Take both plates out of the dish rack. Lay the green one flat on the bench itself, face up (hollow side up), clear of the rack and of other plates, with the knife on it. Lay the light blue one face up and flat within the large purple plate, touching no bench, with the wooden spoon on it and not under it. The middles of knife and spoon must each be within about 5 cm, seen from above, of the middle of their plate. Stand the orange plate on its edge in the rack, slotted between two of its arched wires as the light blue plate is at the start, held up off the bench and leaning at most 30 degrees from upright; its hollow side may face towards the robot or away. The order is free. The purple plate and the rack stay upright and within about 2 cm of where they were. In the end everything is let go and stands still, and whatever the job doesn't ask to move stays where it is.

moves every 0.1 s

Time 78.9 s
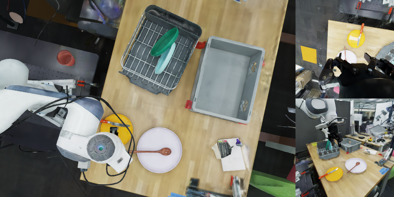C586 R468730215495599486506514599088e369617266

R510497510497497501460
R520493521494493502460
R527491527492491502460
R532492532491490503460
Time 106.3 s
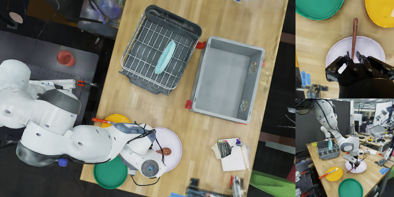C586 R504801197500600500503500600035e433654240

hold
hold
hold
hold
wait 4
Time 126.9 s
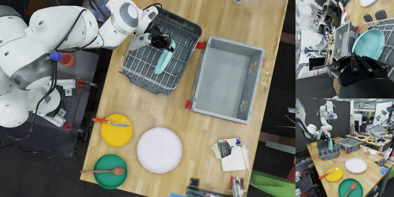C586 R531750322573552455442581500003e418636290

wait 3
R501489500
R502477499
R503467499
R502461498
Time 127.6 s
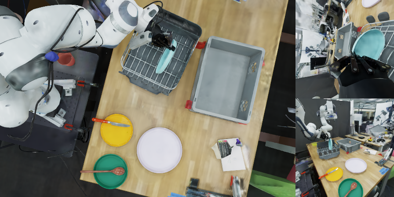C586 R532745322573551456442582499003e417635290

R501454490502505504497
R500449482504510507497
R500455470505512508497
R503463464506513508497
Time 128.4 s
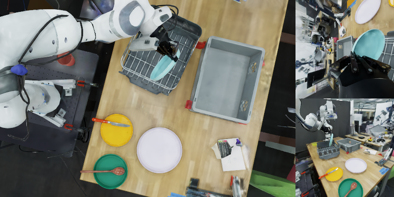C586 R531724303555564446435573519003e406627281

R505495457507512508497
R504496456507513508497
R504496456508512507497
R504498455508513507497
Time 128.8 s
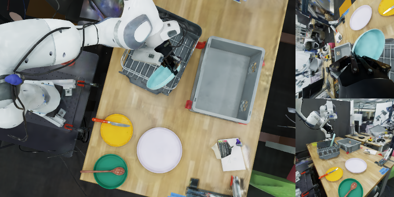C586 R530723288543571443433567532003e405626278

R503500455508513507497
R502501456508512506497
R502502457509512506497
R501504456510513506497
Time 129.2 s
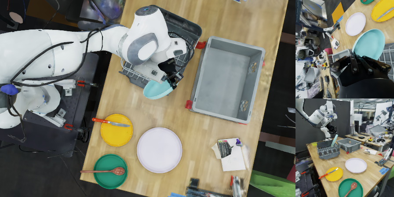C586 R529724276532576444434560544003e405625275

R501504457510513506497
R500505457510513505497
R500506456510513505497
R500507458510513505497
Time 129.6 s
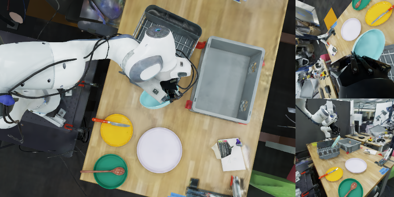C586 R526726260518583448438551560003e406625271

R500509457511514505497
R501511457512514505497
R502512458512514504497
R503515458512514504497
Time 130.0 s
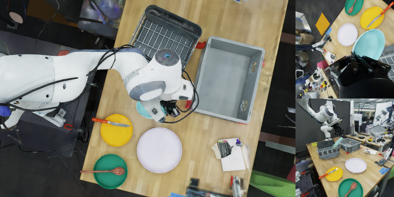C586 R522729247507589455446541573003e407626268

R504518458512514503497
R504519460512514503497
R505520459512514502497
R505521458512514502497
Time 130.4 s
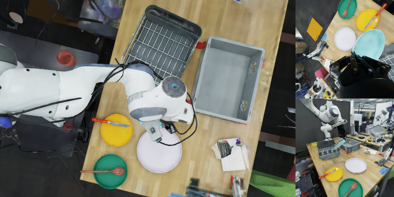C586 R519734235498594465456531585003e409627263

R506520460512514502497
R506522459512514501497
R506523459513514500497
R506523460512514500497
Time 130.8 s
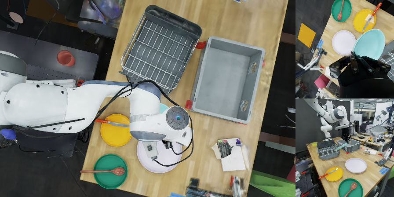C586 R516740223492597477469520593003e412629259

R506525459512514499497
R506527458512514499497
R507527460512514498497
R507529459512514498497
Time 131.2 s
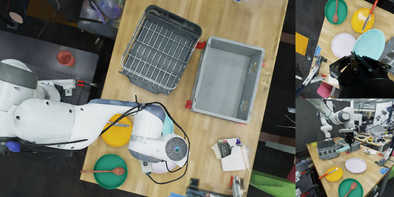C586 R513746214489599488481510598003e415632254

R508530458512514497497
R508530459512514497497
R508533458511514496497
R508535458511515495497
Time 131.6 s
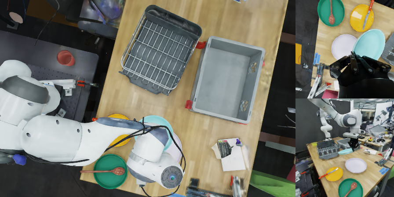C586 R510755202489599503498497600003e419637246

R508536459511514495497
R509538460510515494497
R509540460510515493497
R510541461509515493497
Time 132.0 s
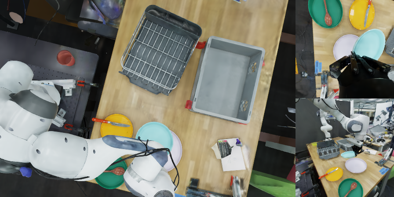C586 R507764193493599516513485598003e421642238

R510544464509515492497
R510546466509515492497
R511546468509515492497
R512549473508515492497
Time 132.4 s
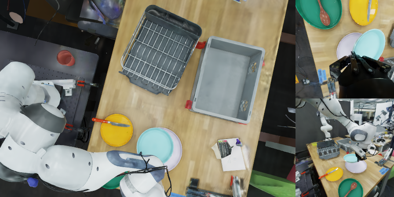C586 R506776186501597525526475593003e423649230

R513548476507514492497
R513545480506512492497
R513539483505510493497
R513532485503508494497
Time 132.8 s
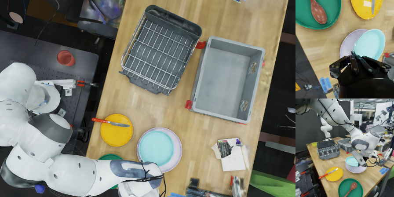C586 R505787183508595531535468588003e424656224

R514527487502506495497
R513523488501504496497
R513520489500503496497
R512519488500502496497
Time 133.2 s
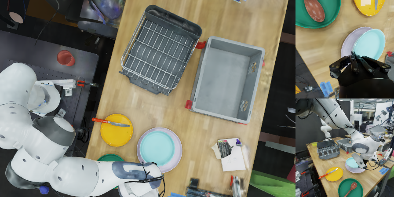C586 R506792183510594533537466586003e425659222

R511518488500502496497
R510518488500503496497
R510518487499503496497
R509516488499503496497
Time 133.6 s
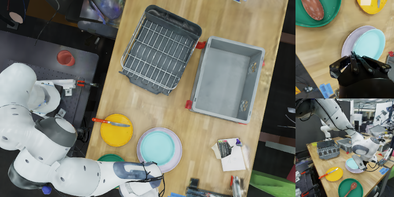C586 R506795183510594533537466586003e426661221

R509513488499502496497
R509511489500502497497
R509509489500502497497
R509508489500502497497
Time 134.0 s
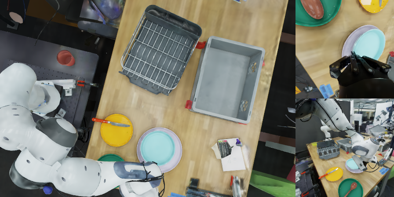C586 R507796183511594533537466586003e426662221

R508508489500502497497
R507508490500502497497
R505507493
R503504496
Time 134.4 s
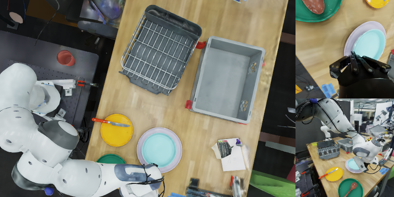C586 R508798180513594533538465585003e427664219

R502501499
R501499501
R500498502
R499498502
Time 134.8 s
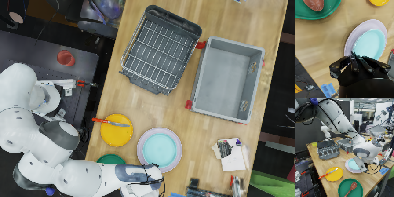C586 R509799180514593533538464585003e427665219

R498498501
R498498501
R498498501
R498498501
R498498501
R498498501
R498498501499500501519
R498497501499500501519
R498497501499500501517
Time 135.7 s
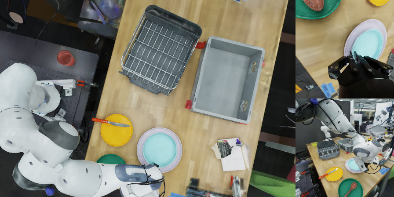C586 R510798180515593532538464585018e427665219

R497498501500500501508
R497500501
R497501501
R497501500
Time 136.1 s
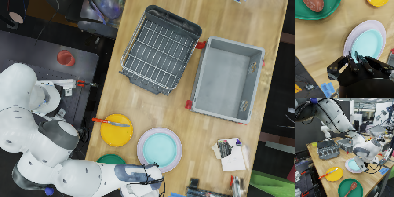C586 R509798180514593532538464585021e427664219

R498501500
hold
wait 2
R499487498
R498475496
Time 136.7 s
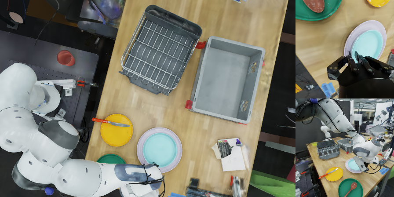C586 R509797180514594532538465586021e426663220

R484469495498498501513
R470468496497495502513
R464474499496494502511
R456481500495492502500
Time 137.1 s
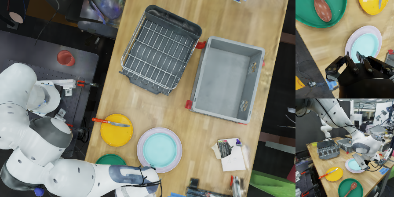C586 R503789177513595529537468587035e423656222

R451487500494491502500
R451492498494491501500
R450494497493490501500
R449495496492489501500
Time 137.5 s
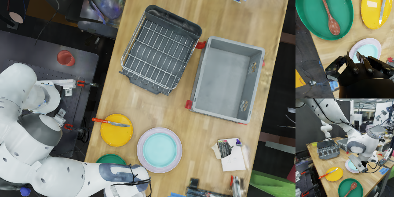C586 R491786177509596526533473591035e419649225

R452495496492490500500
R452495497492490500500
R452495496492489500500
R454495496492489500500
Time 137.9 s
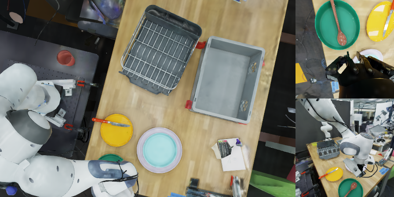C586 R477786176505598519526480594035e414642227

R453496495492489500500
R453497495492489500500
R455497495492489500500
R455498494492489500500
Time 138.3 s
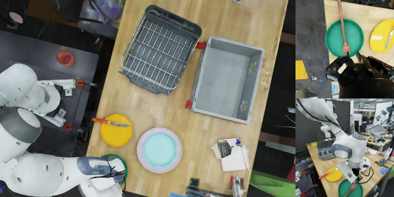C586 R461786174502599512518488598035e408637230

R457499494492489500500
R460499494493490500500
R472498494494491500500
R478500494495492500500
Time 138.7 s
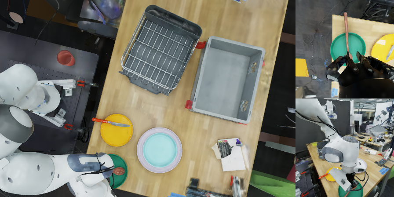C586 R449787174500600507512493599035e405634232

R483502494495492500500
R485503493496493499500
R487504493496494499500
R489503492496494499500
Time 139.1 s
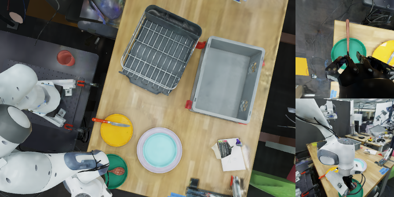C586 R443788174499600504509496600035e403633232

R492502491497494499500
R494501492497494499500
R494500491497494499500
R494501491497495499500
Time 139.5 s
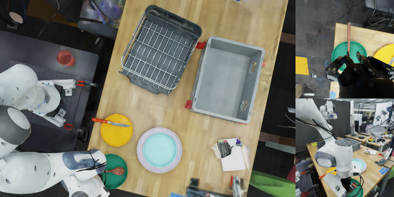C586 R440789174499600502507498600035e403633231

R496500491497495499500
R498499492498495499500
R501498492498496499500
R503498492498496499500
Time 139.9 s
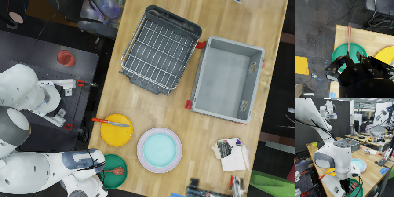C586 R439790174499600502506498600035e403633231

R503498492498496499500
R503498492498496499500
R503498493499497499500
R503498495
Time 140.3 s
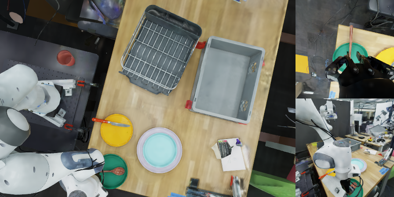C586 R438790172499600500504500600035e402633231

R504499497
R504500498
R504501499
R503501500
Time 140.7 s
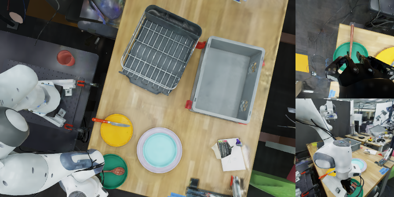C586 R439789172500600500503500600035e402633231

hold
hold
R499502500
R499502500
R499502500
R500502500
R500502500
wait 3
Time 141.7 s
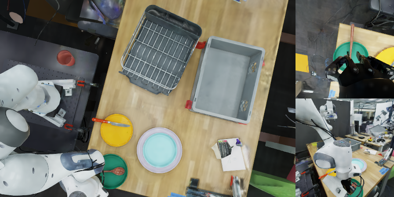C586 R439789172500600500503500600035e402634230

hold
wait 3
R502508500
R503514499
R505519498500501500500
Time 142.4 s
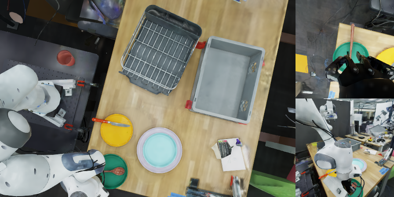C586 R439791172499600501502499600035e403635229

R505518497
R505517496
R505515496
R504513496498502499500
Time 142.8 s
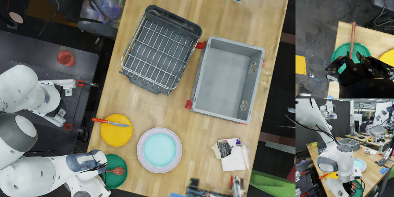C586 R440796172498600502502498600035e405638226

R504512497498502498500
R504511497498502498500
R504511498498502498500
R503509497498502498500
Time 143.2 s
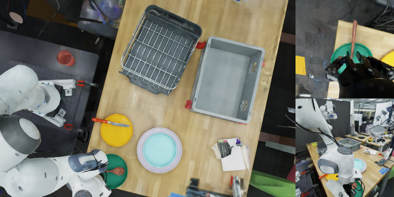C586 R440798172498600502502498600035e406639225

R504506497498502498500
R504504497498502498500
R504502498498502498500
R503501498498502498500
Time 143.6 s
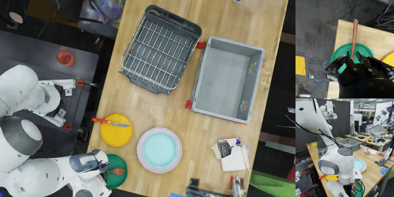C586 R440800171498600502502498600035e407640224

R503501498498502498500
R502501499
hold
hold
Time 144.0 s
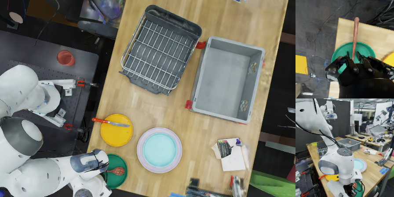C586 R441800171500600500504500600035e407641224

hold
R499499502
R499499502
R499499502
R499499501
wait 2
R500498500500500500465
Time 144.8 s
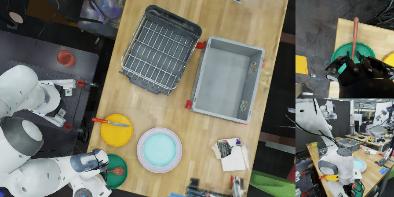C586 R441800171500600500504500600033e407641224

R500497500500500500465
R500497500500500500468
R500497500500500500477
R500497500500500500486
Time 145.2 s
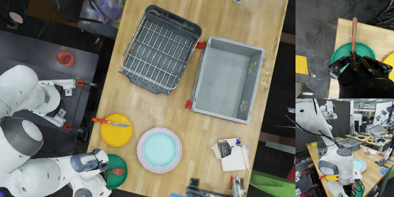C586 R441800171500600500504500600010e407641224

R499497501500500500490
R499497501500500500490
R499498501500500500490
hold
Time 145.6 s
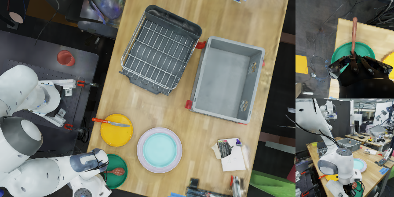C586 R441800171500600500504500600010e407640224

hold
hold
hold
R501486500
R502471501
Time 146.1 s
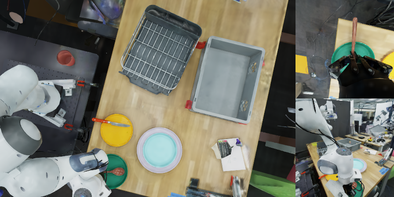C586 R441799171500600500504500600010e407639225

R515467507
R526469514
R532476519
R537485522
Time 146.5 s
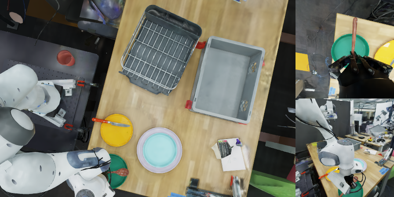C586 R449790174502600500505500600010e405635231

R538491521500499503490
R537494517500499503490
R539496514500499503490
R540497512500499503490
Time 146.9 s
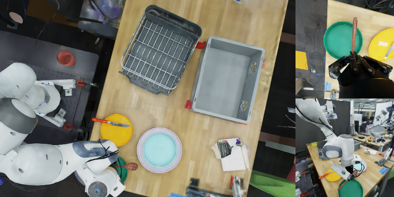C586 R461787181502600500504500600010e408634235

R540498511500500503490
R541501511500500504490
R543504511500499504490
R542506510500499504490
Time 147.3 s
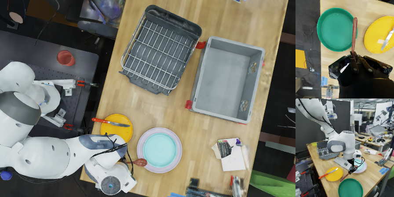C586 R473784187502600501504499600010e412635238

R544509510499499503490
R545510510499499503490
R544511510499499504490
R545513511500500504490
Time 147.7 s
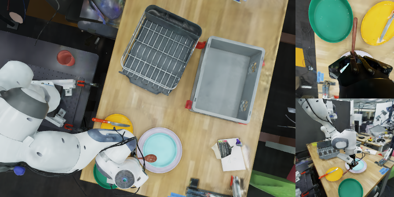C586 R485784193502600500504500600010e417637240

R547514511499500504490
R545514510499499503490
R545518511499499503490
R542520510499499503490
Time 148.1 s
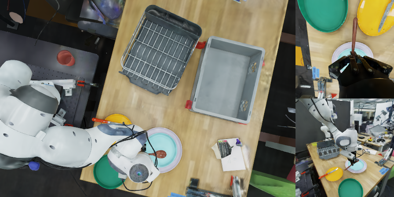C586 R496785197502600500505500600010e421641242

R538521508499499504490
R533521506499499504490
R524524502499499503490
R515525499499499503490
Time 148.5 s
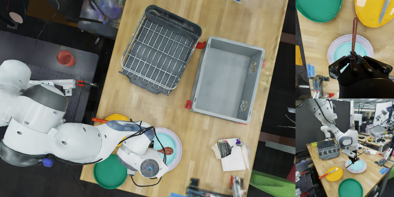C586 R505788201502600500504500600010e427645242

R509526497499499503490
R506524497499499503490
R507522497
R507521497
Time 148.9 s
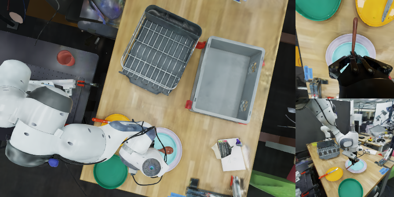C586 R506792201500600501504499600010e429648241

R507521497
R507521497
R507518497
R508516497
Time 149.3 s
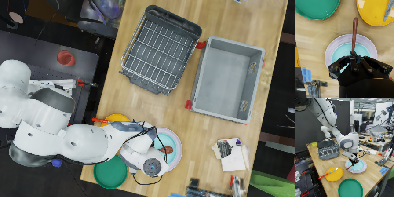C586 R506795201499600501504499600010e430650241

R508513497
R508512498
R507511498
R507511498
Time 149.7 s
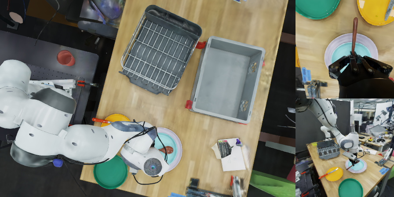C586 R506796201499600501504499600010e431651241

R506511498
R504508498
R503505499
hold
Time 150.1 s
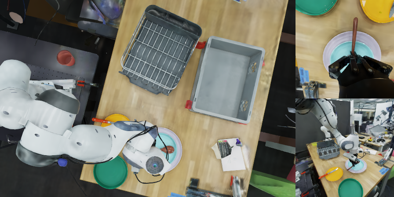C586 R508799200499600500504500600010e433653240

R500498499
R498497499
R497497499
R497498499
R497498499
R497498500
